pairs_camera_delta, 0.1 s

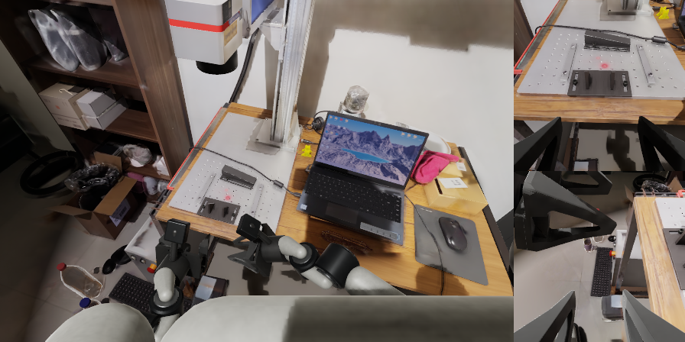R -53 193 619, -85 18 49, 24 -70 67, 39. L -152 160 625, 20 -42 88, 97 20 -13, 63. Base. Camera 692, 2 -69 -73

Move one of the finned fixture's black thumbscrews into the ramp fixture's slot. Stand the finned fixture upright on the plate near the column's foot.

R: rotation rx=-0.1 ry=+0.0 rz=+0.0 grip=+1 | L: position x=+0 y=+0 z=+0 grip=+1 | base forward=+10 left=+0 turn_left=-0.1
